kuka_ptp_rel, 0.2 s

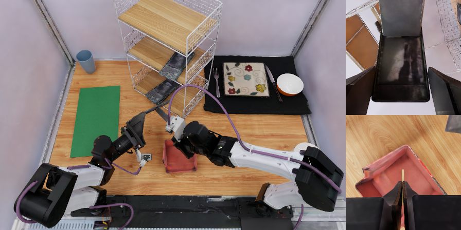R joints 58 79 45 -6 1 1, 202 8 118, 43 64 -63, 84 -55 2, 2. L joints -21 70 4 65 27 116, 285 143 185, 67 -74 -2, 30 29 -91, 75. Camera -162 5 971, 51 2 -86, 1 -100 -2

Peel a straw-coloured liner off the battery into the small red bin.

R: PTP_REL {A1 -0.02, A2 -0.02, A3 -0.04, A4 0.10, A5 0.24, A6 0.10}
R: GRIP(0.0)
L: PTP_REL {A1 0.31, A2 0.00, A3 0.04, A4 4.63, A5 0.43, A6 -4.91}
L: GRIP(34.4)
